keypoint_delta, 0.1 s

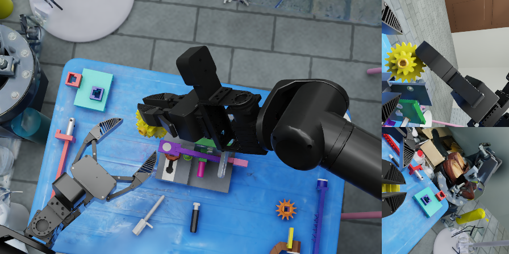R -78 911 227, -73 63 25, 59 40 71, 11. L -92 938 183, 67 15 72, 72 7 -69, 82. Camera 1089, 0 98 21, 100 0 0

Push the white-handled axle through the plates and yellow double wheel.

R499499501511510506498500491 L480508442466515528523523472
